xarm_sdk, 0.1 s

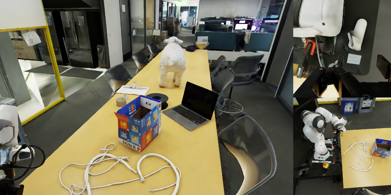R 153 262 145, -43 -9 -90, -21 98 0, 60. Camera -7 -272 706, 85 27 -44, 30 -95 -1
arm.set_servo_cartesian([152.9, 262.0, 144.6, -180.0, -26.2, -167.8])
arm.set_gripper_position(580)

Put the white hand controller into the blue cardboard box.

arm.set_servo_cartesian([136.5, 262.5, 108.3, -180.2, -26.9, -167.9])
arm.set_gripper_position(576)
